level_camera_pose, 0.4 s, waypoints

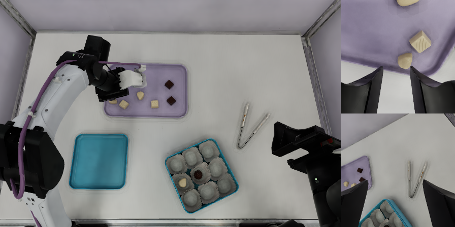R 277 466 110, 14 33 93, 90 35 -26, 86. L -203 707 314, 25 95 15, 17 11 -98, 40. Camera 760, 0 95 32, 100 0 0
R569616278514533593590535474086 L449677329525595515517511402040

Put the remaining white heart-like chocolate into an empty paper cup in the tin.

L448678325526596510517506402041
